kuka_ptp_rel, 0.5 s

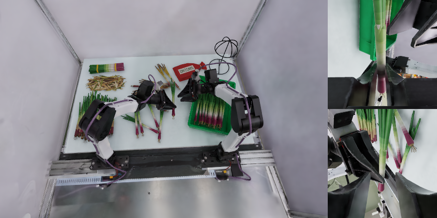R joints 8 98 60 -17 -59 36, 319 -100 146, 16 89 -42, -2 -42 -91, 42. L joints -36 103 56 11 41 -62, 271 -53 128, 12 -90 -43, 1 -43 90, 13. Camera -169 13 963, 45 -1 -89, -5 -100 -1

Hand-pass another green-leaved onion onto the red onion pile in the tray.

R: PTP_REL {A1 3.55, A2 -1.60, A3 -5.15, A4 10.49, A5 4.46, A6 9.57}
L: PTP_REL {A1 0.05, A2 0.13, A3 -0.05, A4 0.07, A5 0.07, A6 0.03}
L: GRIP(10.7)
